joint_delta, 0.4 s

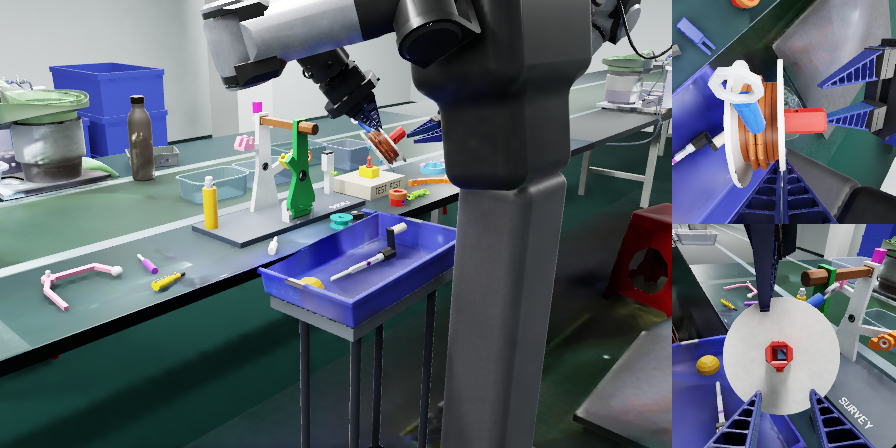R joints 3 -90 56 -137 126 27 62, 224 -102 204, 51 83 -20, 86 -50 12, 37. L joints -64 55 -50 -113 106 71 58, 253 -13 233, -25 -60 -76, -47 -61 64, 4. Camera -569 1004 473, 64 -69 -33, -73 -68 1

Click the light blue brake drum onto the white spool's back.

R475581391594557335644500 L500500500500500500500496
